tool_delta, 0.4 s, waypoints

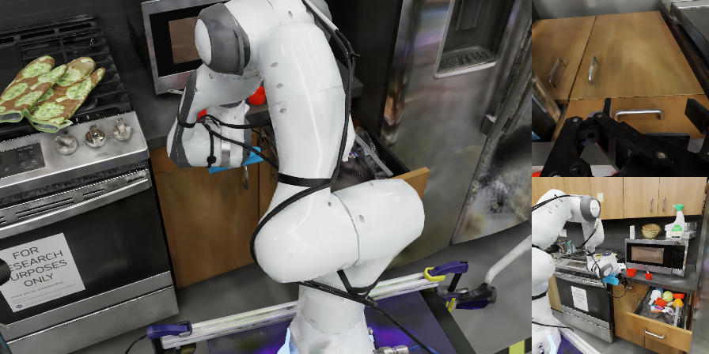R -134 932 1080, -15 89 43, -94 0 -33, 88. Camera 895, 0 68 73, 100 0 0

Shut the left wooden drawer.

done
